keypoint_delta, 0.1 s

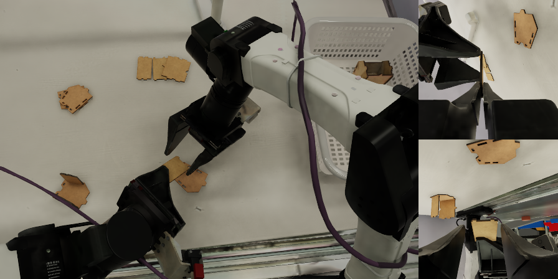R 8 617 209, -32 88 -35, 72 -2 -69, 48. L -23 604 171, 60 50 63, -35 87 -36, 2. Camera 719, 8 93 37, 100 -9 0

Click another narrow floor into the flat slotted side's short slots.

R508491504502501499503500501 L497502500499500498496508496
